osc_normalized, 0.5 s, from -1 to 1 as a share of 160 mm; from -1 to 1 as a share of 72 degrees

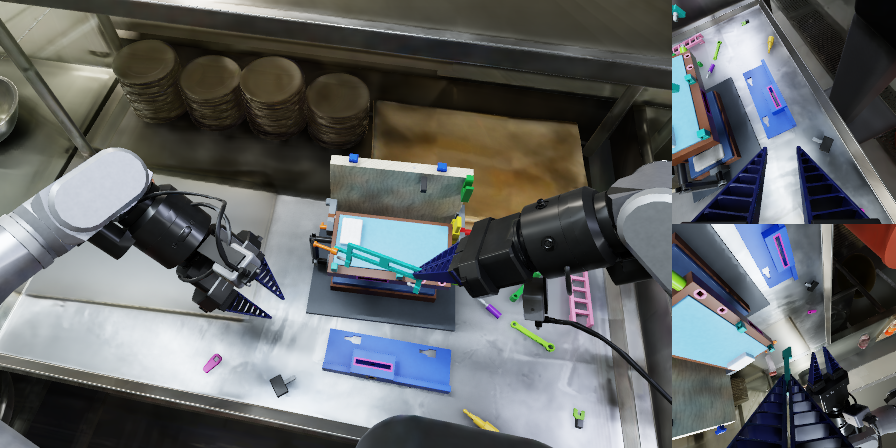R 379 -11 269, -8 66 -75, -91 26 32, 5. L 321 191 199, -18 -71 -68, -92 37 -15, 31. Camera 95 54 851, 50 10 -86, 19 -98 0

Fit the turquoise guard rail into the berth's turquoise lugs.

[0.146, -0.010, -0.264, 0.018, -0.211, 0.152, 1.00, 0.000, 0.000, 0.000, 0.000, 0.000, 0.000, 0.37]
